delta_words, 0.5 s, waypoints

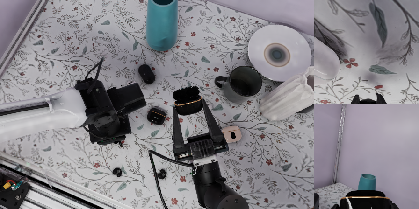R 66 490 129, -25 -34 91, 97 -14 21, 54. L -114 726 107, 5 98 -20, 97 0 25, 18. Camera 757, 0 96 27, 100 0 0

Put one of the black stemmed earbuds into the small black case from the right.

R right 0 tipaway 0 close 4 L left 12 up 89 away 18 tipaway 12 cw 2 tipleft 1 close 4
